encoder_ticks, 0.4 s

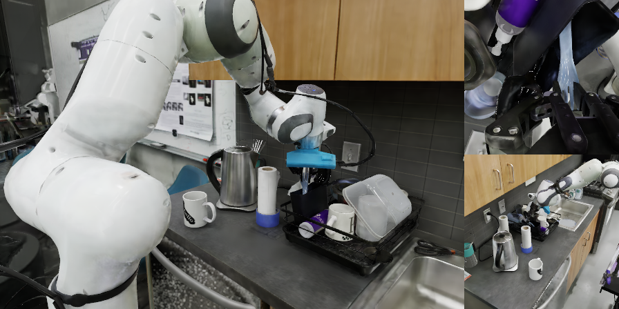R joints 15 30 -3 -103 30 156 -48, 735 161 182, 38 26 -89, -57 83 0, 22. Camera -99 -395 520, 65 72 -25, 74 -67 -1
2215,2391,2010,878,2393,3819,1501,22

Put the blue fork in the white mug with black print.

2156,2253,2116,727,2586,4036,1427,0
